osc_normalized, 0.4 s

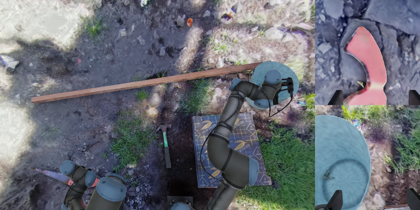R 688 -814 345, 5 -44 -89, -100 3 -7, 88. L 155 429 165, -23 10 -97, -97 4 23, 88. Camera 149 -199 1563, 36 9 -93, 3 -100 -9

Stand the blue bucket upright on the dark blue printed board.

[0.003, -0.030, -0.055, 0.000, 0.000, 0.000, -1.00, -0.007, 0.000, -0.001, 0.000, 0.000, 0.000, -1.00]
